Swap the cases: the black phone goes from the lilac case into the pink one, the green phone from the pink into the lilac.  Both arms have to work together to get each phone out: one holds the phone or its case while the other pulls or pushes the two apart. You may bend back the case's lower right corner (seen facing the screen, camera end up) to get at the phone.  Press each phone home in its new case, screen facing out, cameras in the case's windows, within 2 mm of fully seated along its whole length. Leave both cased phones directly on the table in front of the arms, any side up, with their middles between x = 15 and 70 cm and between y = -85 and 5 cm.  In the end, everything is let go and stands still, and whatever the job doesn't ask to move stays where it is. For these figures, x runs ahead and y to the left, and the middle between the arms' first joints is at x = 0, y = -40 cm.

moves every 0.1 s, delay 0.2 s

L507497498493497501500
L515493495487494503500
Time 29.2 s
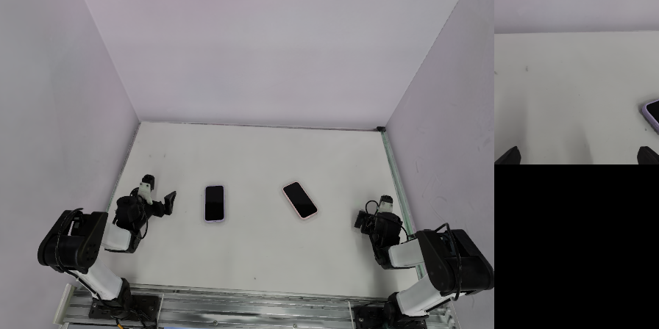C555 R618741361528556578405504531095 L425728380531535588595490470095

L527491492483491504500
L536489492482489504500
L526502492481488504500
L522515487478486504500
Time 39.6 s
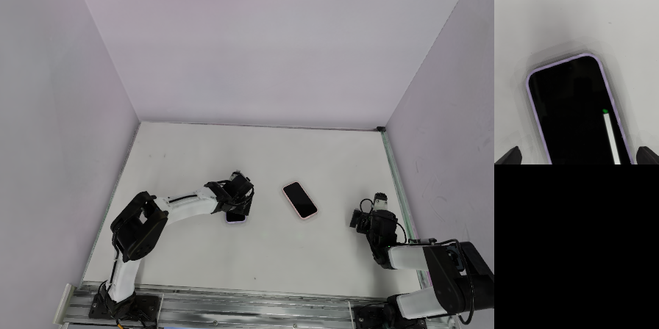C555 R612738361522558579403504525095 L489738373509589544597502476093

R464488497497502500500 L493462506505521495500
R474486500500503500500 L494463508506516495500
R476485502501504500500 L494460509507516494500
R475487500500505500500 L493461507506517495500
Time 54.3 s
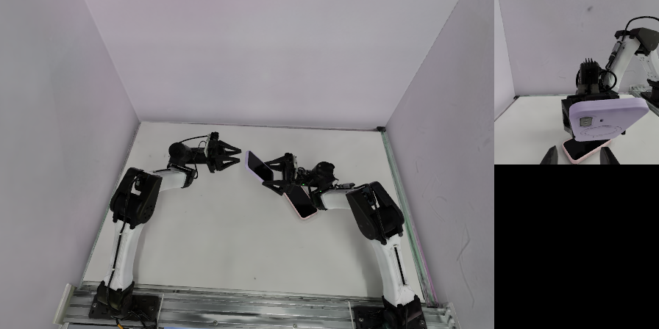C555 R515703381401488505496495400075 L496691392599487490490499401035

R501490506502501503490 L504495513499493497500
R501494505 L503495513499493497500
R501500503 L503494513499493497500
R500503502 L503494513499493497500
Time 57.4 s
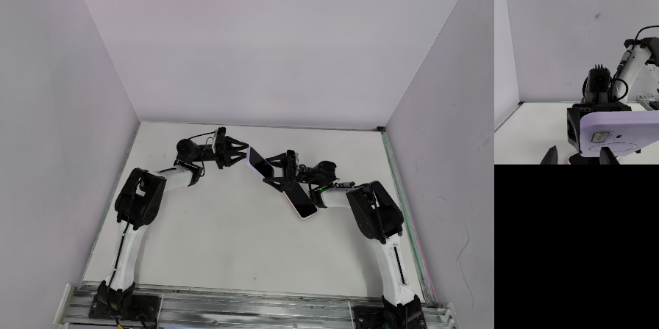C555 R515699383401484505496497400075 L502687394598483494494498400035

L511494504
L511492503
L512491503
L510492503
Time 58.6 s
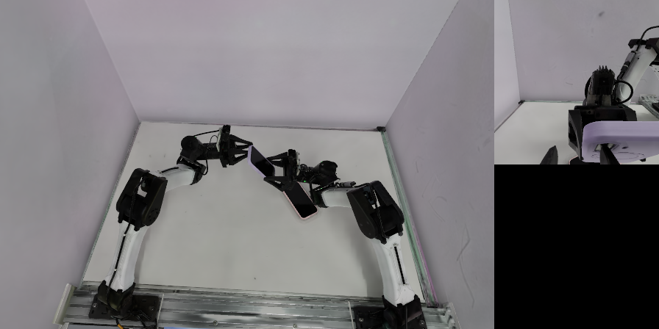C555 R516699384402484506494498400075 L505686396599485495495496400035

R498502497 L503492498
R497502496 L502493497
R497502496 L501493497
R497502496 L501493497
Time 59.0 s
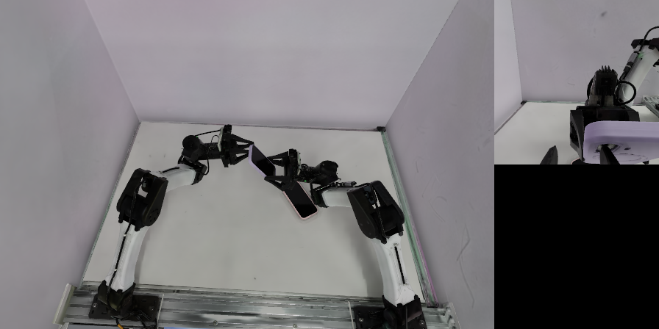C555 R517699384402483506494499400075 L507686396599485497496497400035

R497502497 L501493497
R497502497 L500493497
R498502497 L500493497
R498501498 L500494497
R498501498 L500494497
R498501498 L500494498
R498502499 L499495498
R502499502 L496499502
R505499505 L492502506
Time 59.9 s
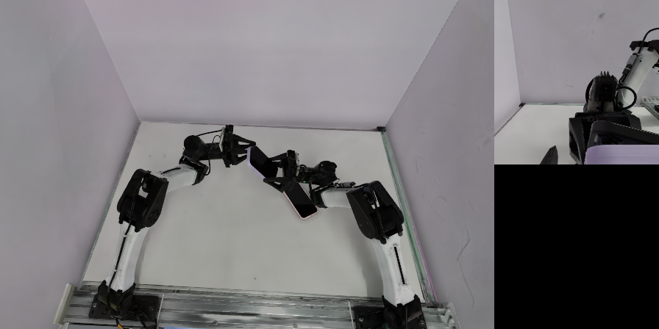C555 R515699383401484504496498400075 L508684394599484495495498400035

R504500505 L493502506
R504500505 L493502505
R504500505 L494502504
R504500504 L490506503
R504500504 L485510503
R503500503 L481513503
R502500502 L478516502
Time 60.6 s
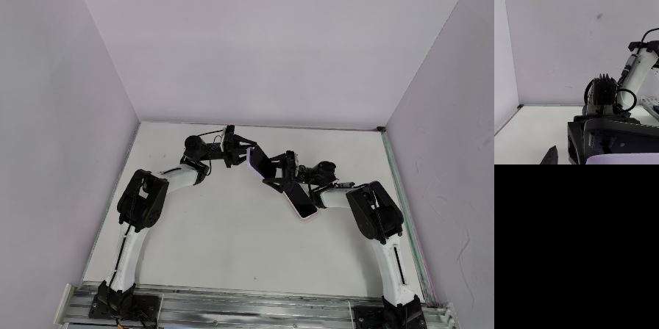C555 R515699382401484504497498400075 L509684394599484495495498400035

R502500502 L477521502
R502499502 L478525500497500501500
R504503501501500493490 L474529497496501507540
R507508499502500486490 L469532495495501512540
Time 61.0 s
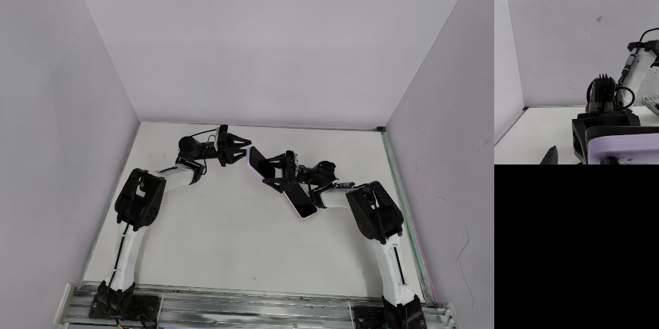C555 R515700382401485504497497400075 L504683395598482496496502400035

R506515495503500480490 L465539490494501517540
R504516492505500477490 L465539483496502519516
R497521487507498476490 L471549477496503521511
R492532482506497474490 L477562473494504522500
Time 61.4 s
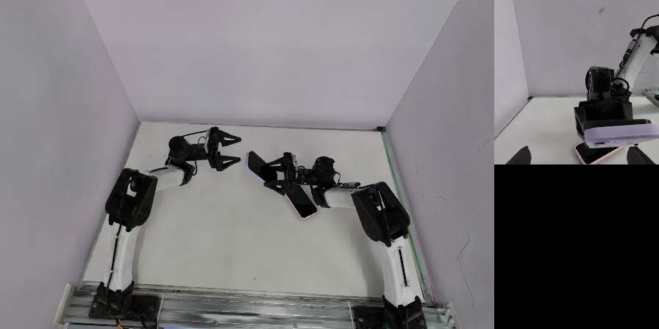C555 R516705382400498504496492400075 L494686395599489498499503400083

R490542482504497473490 L483574470491504522500
R488530485504497480490 L489569475489504517500
R486524486506496481490 L490570472488504517500
R486520489508496482490 L491569471489503518500
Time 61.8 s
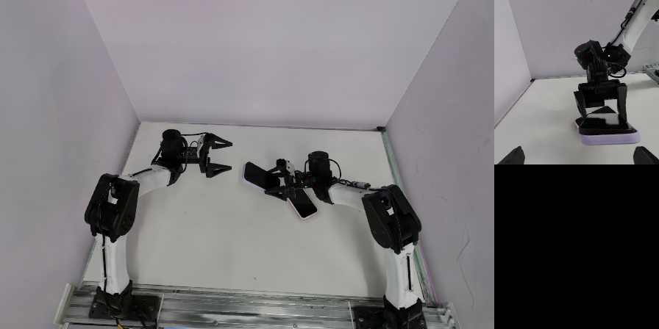C555 R517716378403524504494491401075 L488692390600505500499508400089

R486522492509496480490 L492570466490502519500
R486528492508495478490 L495570464491502520500
R487535492507494477490 L498571463491502521500
R490538494505495477490 L502570465491502520500
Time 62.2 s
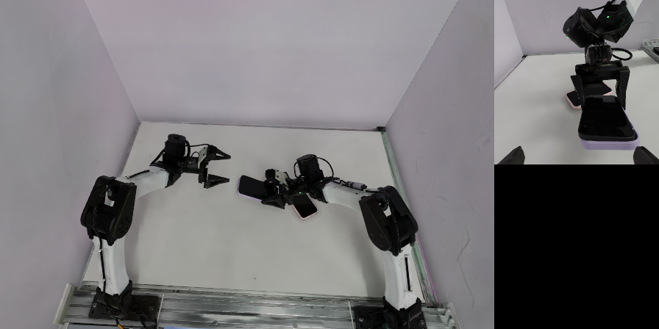C555 R514726375410544503494493400075 L486704386598520500499506400089

R493540495503495478490 L505566466491503519500
R495536496501496481490 L504559469491503516500
R495526497502496487490 L502553474491503514500
R493517499502496493490 L500550476491502513500
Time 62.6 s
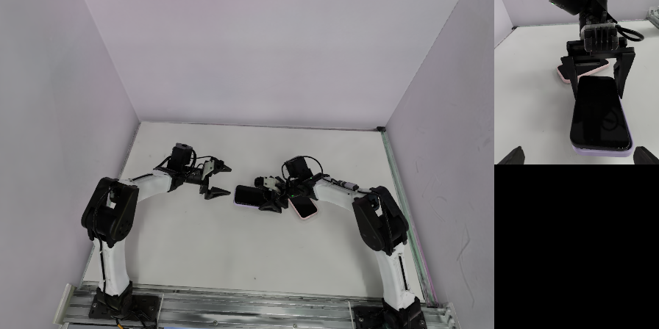C555 R513735373423563501495496400075 L487716381593536501499506400089

R492512499503496497490 L500549477490502512500
R489508500503496499490 L501548477489503511500
R488505500503496501490 L500545477488503510500
R487503500503496502490 L500544478488503510500
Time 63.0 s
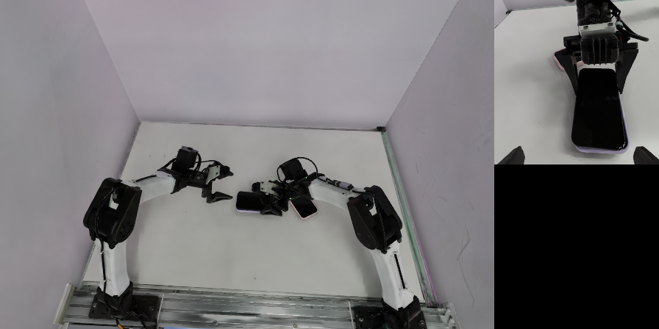C555 R515742372431572500495495400075 L488721380590544503499509400089

R486503501503496503490 L500544479488503511500
R486503501502496503490 L501543481488503511500
R486503501502496503490 L502541482489503511500
R486501501503496504490 L501537483489503509500
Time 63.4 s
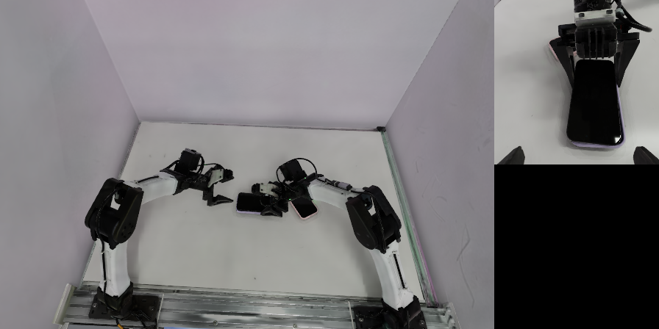C555 R515743372432573500495496400075 L489725378586551503499508400089

R485499501503496504490 L499534482490503507500
R485498501503496504490 L499532482489503505500
R485498501503496504490 L499531482489503504500
R486498501503496504490 L500530482489503503500
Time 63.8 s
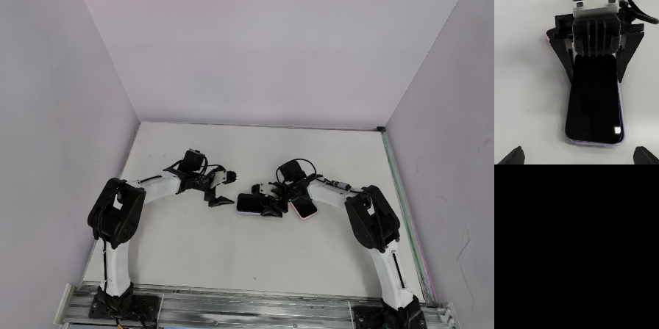C555 R515744372432574500495495400075 L489727378583556504499508400089

R487498501503496504490 L500529482489504503500
R490498500502497504490 L500527483490504502500
R494498500501498503490 L499518487493503501500
R497497500 L500505492496502499500
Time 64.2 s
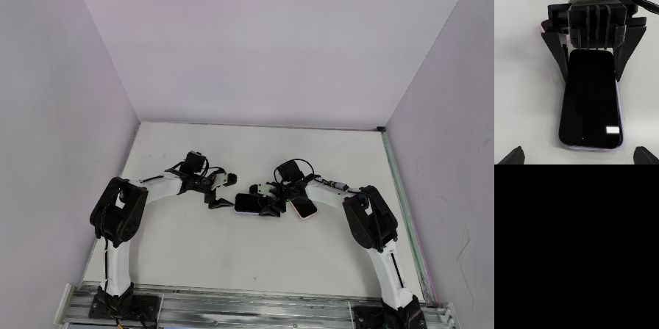C555 R513745372432573500496497400075 L489730377582557502499505400089

R498497499 L501497495499502498500
R499497499 L501496497
R499497499 L501496498
R500498500 L501497499
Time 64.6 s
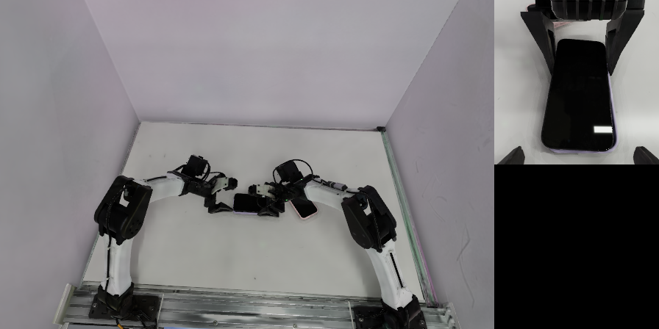C555 R512745372431572500498498400075 L489736374580560497497498400089

L500498499
hold
hold
hold
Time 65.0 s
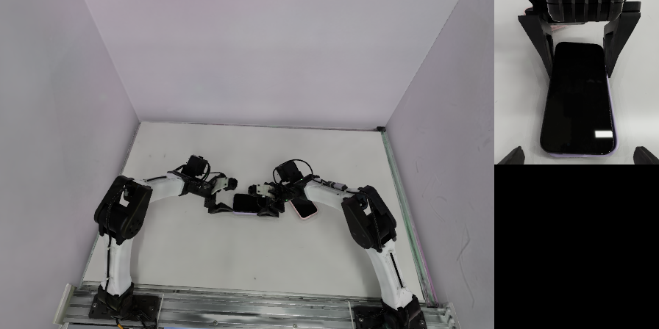C555 R511744372430571499499498400075 L489735374581559496496498400089

L505502500
L509504499
L511505499
L511508500500500500500
L509511503
L507513504
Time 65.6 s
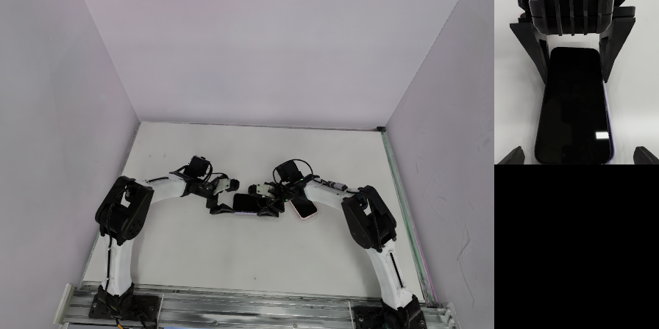C555 R511744372430571499499498400075 L491735373581558495494499400089

L506513505
L506513506
L506513507
L504512507
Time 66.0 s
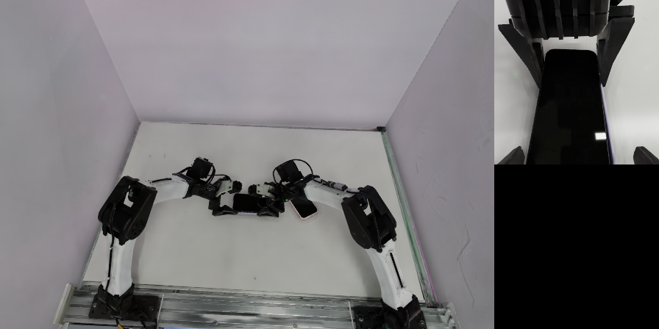C555 R511744372430571499499498400075 L493737372581558493493499400089

L503510507
L502508507
L501507507
L501507507
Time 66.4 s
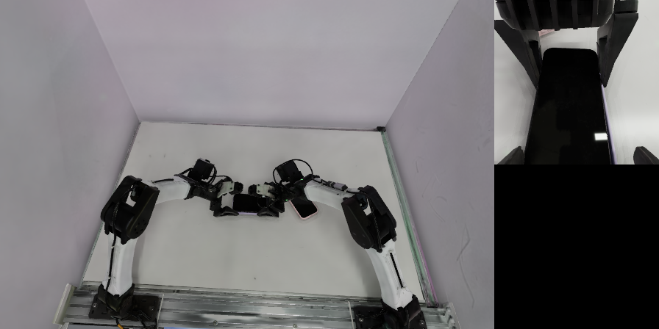C555 R511744372430571499499498400075 L494738371581558493493498400089

L501507506
L501504506
L501501505
L501498505
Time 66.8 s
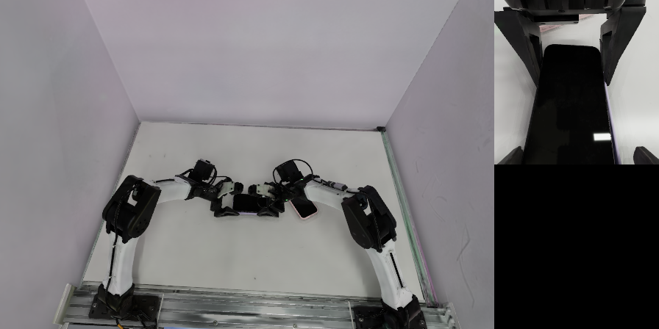C555 R511744372430571499499498400075 L494740372581558493494497400089

L501497504
L500498503
hold
hold
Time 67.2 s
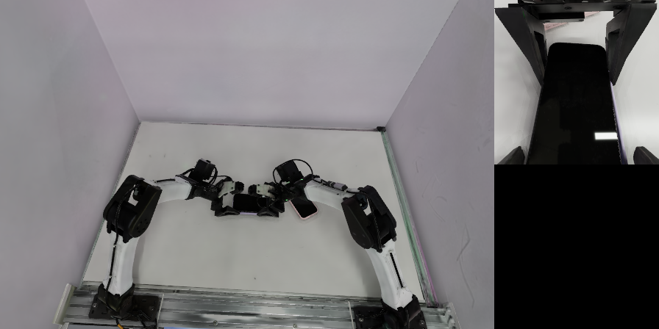C555 R511744372430571499499498400075 L494740373581558495495498400089

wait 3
L499501499
L499501499500501500460
L499501499500501500460
L499501499500501500460
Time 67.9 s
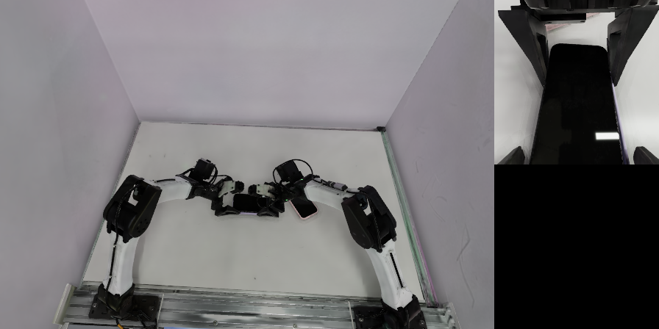C555 R511744372430571499499498400075 L494740373581558495495498400083

L500501498500501500460
L500501498500501500460
L499501499500501500460
hold
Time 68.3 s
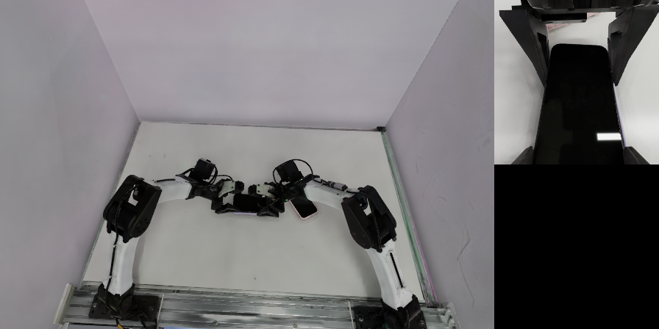C555 R511744372430571499499498400075 L494740373581559496496499400071

hold
hold
L500501498
L500501498
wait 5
L500501498
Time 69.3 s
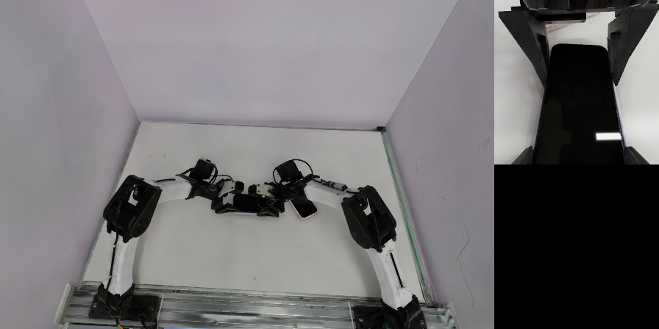C555 R511744372430571499499497400075 L494740374581559495495499400071

L500501498
L500501498
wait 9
R502505498499500498490 L502490501501501498490
R504510497498501497490 L504479504504502497490
R504510497498501497490 L501476504504502497490
R505509498498501497490 L499472504504502497490
R505510498498501497490 L499468504505502497490
R505510498499500497490 L500463502505502496490
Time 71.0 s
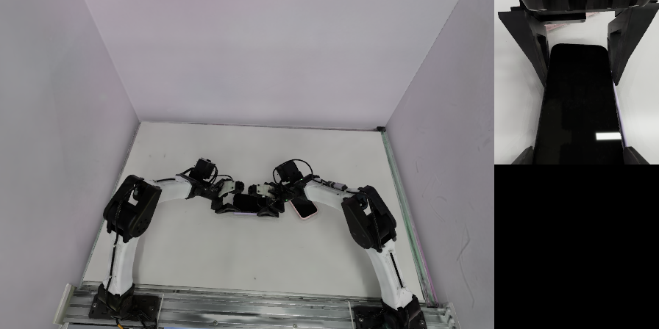C555 R511744372430571499499497400075 L494740373581559495494499400071

R504510498499500497490 L500459502505502496490
R505510498500500496490 L501456503506502496490
R506511500500500496521 L501454504507502495490
R508511501501500495521 L502453506508502494490
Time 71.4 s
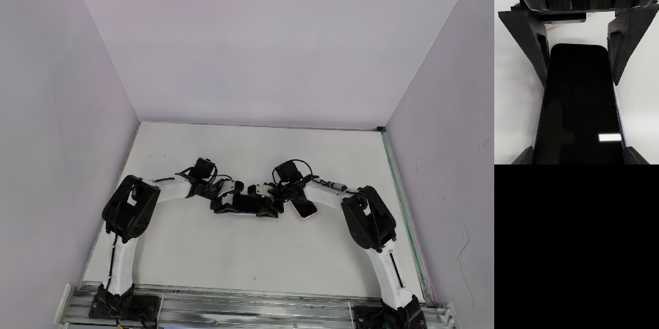C555 R510744371429570497499495400075 L493739373580560494495496400071

R506507502502500496520 L498454506508503494490
R501500501500500500500 L495455510509502494490
R499495500 L481460511509501494490
R498490499 L469464511509501495490
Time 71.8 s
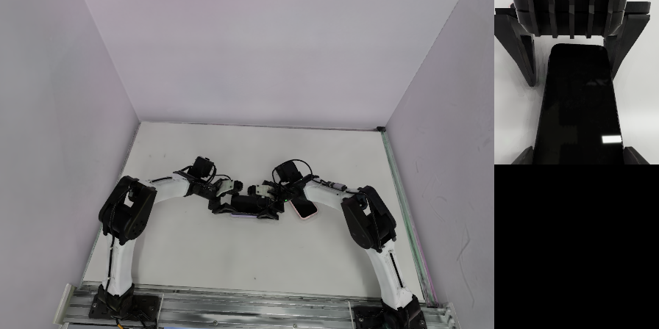C555 R511744372430572499499498400094 L492737371579561492494494400071

R500483499 L460467511509501495490
R502475499 L455472510508501496490
R503472499 L463476505507502496490
R506458499499500503500 L474477512506502496490
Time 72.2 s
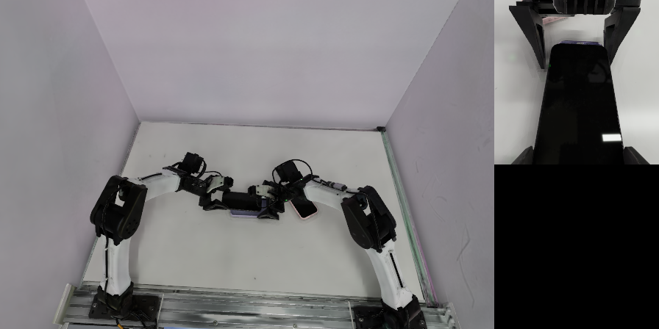C555 R512745372431573500500499400094 L482734374579562493496494400071

R509444498499500503500 L484474520506502496490
R506445498500500504500 L493472521507502495490
R505448499500505504500 L501477535508501495490
R505459496499510504500 L505489541506501496490
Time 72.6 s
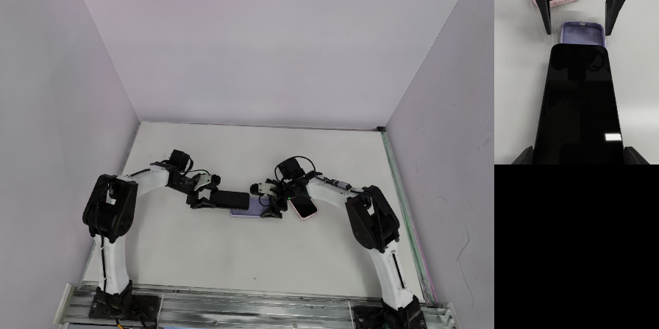C555 R514740372432574499499498400094 L473733376578562493496493400071

R506471493497512503500 L507495541504500497490
R510477492495515502500 L509500544503500497490
R512477494496517503500 L509501543503499497490
R511477496497516504500 L509498541504499497490
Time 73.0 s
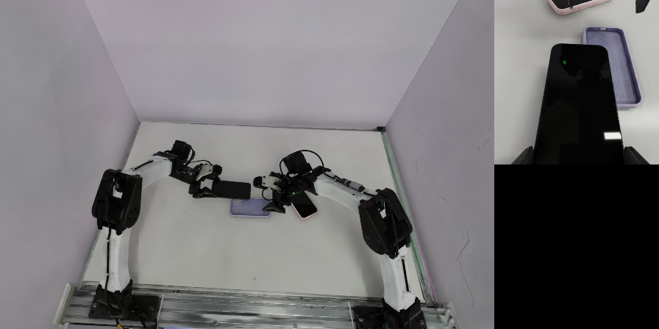C555 R517730373432573505494501400094 L474733386578562493496494400071

R515476496498519504500 L511503539504498497490
R518475498499521505500 L512508536503498498490
R524478498498523505500 L512510533503497498490
R527480500498525505500 L512512528503497499490
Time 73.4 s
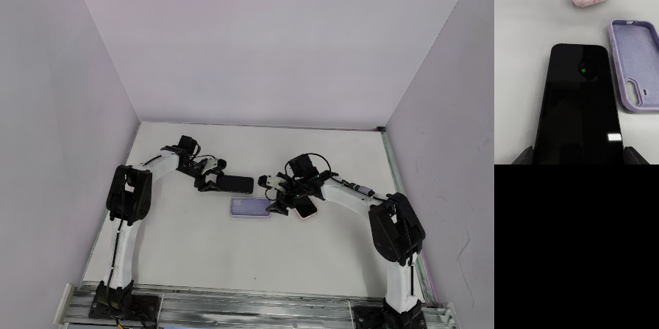C555 R521727371434574514480501402094 L477739395578562493496494400071

R527483502499525505500 L509507518503497499490
R527486502499526505500 L504508516503496501490
R527490501499526505500 L502506513503497502490
R527491501500526506500 L501506512503497503490
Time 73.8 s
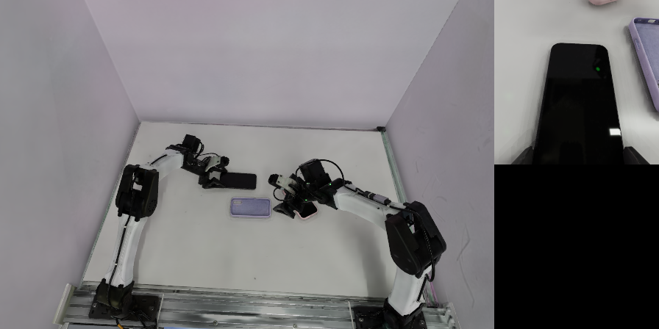C555 R530725370439575527461501408094 L480743401580559493496493400071

R528493502500526506500 L500506510503497503519
R528495503501526506500 L500506509503497504519
R527497504501526506500 L499506509503497504518
R526500504501526506500 L499505509503497504500
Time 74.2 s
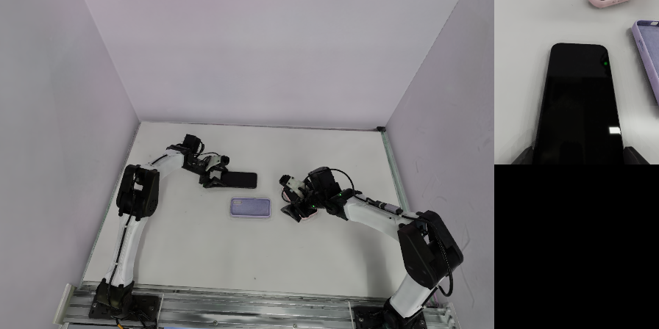C555 R539726368447575539443502418094 L481743402581558493496493400079

R525503504501526506500 L500492508504498505500
R524505505501526506500 L501481505503498507500
R520507506502525507500 L504467500503499507500
R517508507502524507500 L507453495502500507500
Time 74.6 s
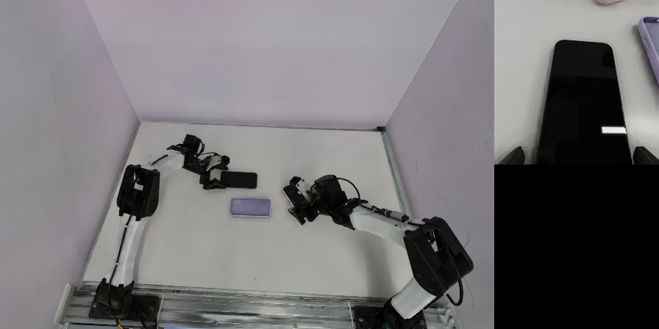C555 R547729367457576549427503432094 L481744403580560495498494400088

R512505507503521507500 L508447494502500505500
R507504507503516507500 L512436492504501504500
R504506505502512506500 L515429491505501503500
R503510504501509506500 L516429488505501502500
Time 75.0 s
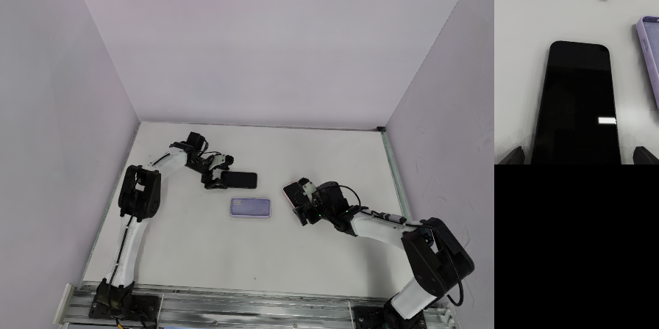C555 R553733369467575557416504446094 L482741401575566494498492400088

R501513501499507505500 L518430485505500502500
R500515500499505505500 L519433481504500503500
R499513499499504505500 L518435481504500503500
R499509498499504505500 L518438482504500503500
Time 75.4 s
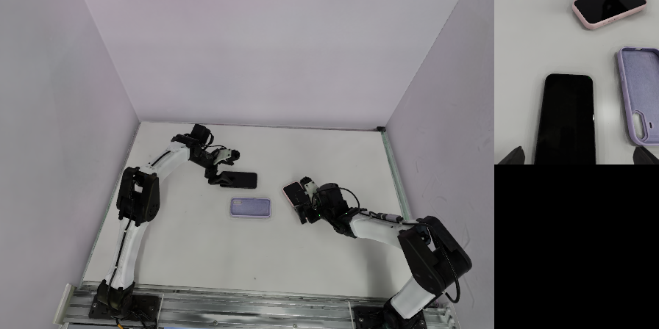C555 R554735370469573561413504452094 L488728398573568494497494400088

R499506498499503505500 L515444483504500502500
R499504498499503505500 L511450485503499502500
R499504497499503504500 L508455487503499502500
R499505497498503504500 L504460491503499501500
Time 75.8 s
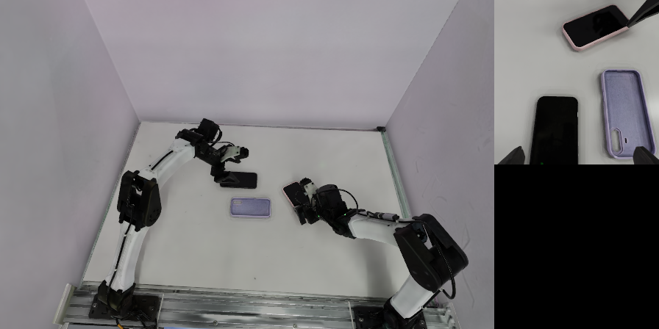C555 R554736371469573562412504452094 L494717392570571494496495400088

R499505496498503504500 L503462492504499500500
R499505497498503503500 L502464492504500500500
R499503497499502503500 L503464492505500500500
R498501499 L505462492506500500500
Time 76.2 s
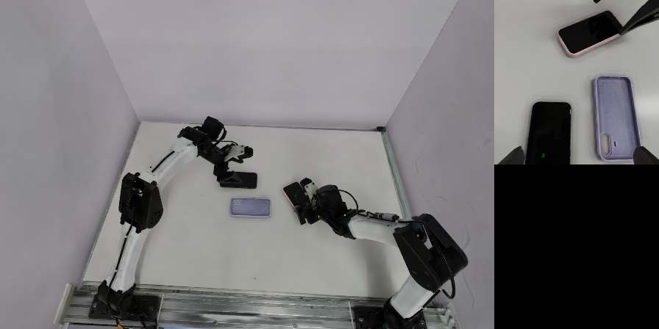C555 R554737370469572562412502453094 L496714390568573493497494400088

L505462492506500499500
L504462493505500499500
L503461495506500499500
L501463497506500498500
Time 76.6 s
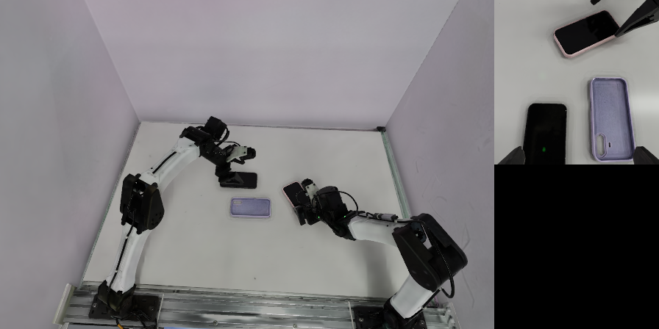C555 R555737370469572562410500455094 L498713388566575493497493400088

L500469496505500498500
L499474496504500498500
L499473496504500498500
L499473496504501498500
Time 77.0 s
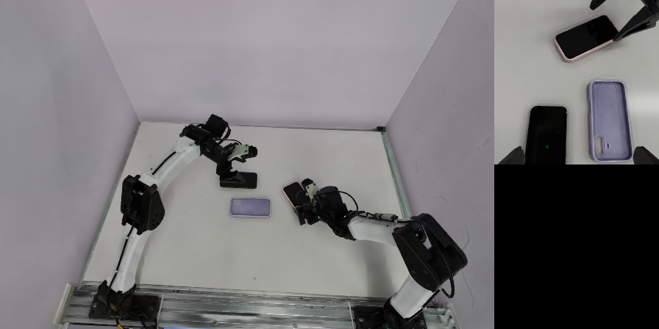C555 R555737370469572562410500456094 L499710388566575494497495400088

L499473496504501498500
L499474497505501498500
L500478498505501498500
L500486499504501499500
